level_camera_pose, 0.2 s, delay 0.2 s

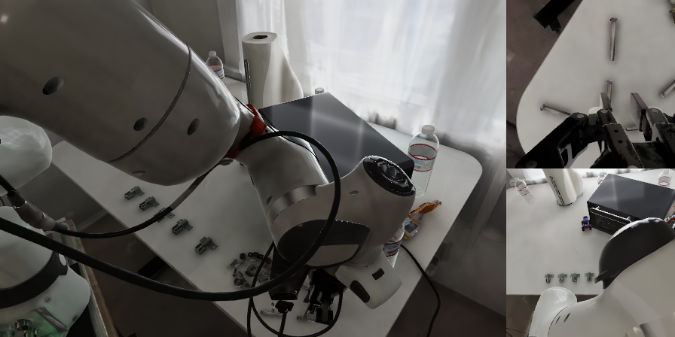R 53 607 342, -26 96 7, 14 -3 99, 27. Camera 647, -5 62 78, 100 9 0
R513652335474596507514497599027

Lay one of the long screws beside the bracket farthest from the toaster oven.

R514653334474597504516500599026
